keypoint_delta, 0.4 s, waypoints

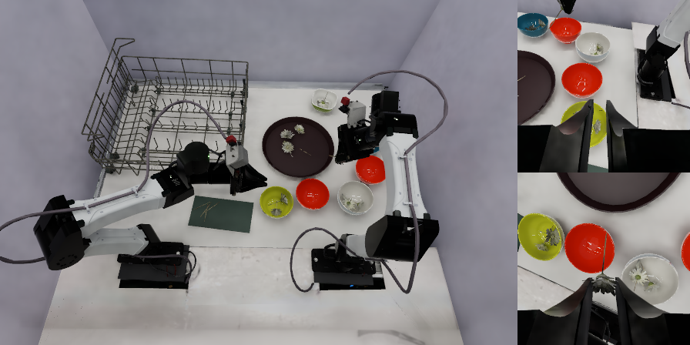R 263 747 449, -33 87 37, 91 20 35, 25. L 29 720 356, 99 10 7, 8 -10 -99, 13. Camera 976, 2 88 47, 100 -2 0

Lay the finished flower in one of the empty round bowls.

R546526501504497512492490513 L468539468492547541474553546
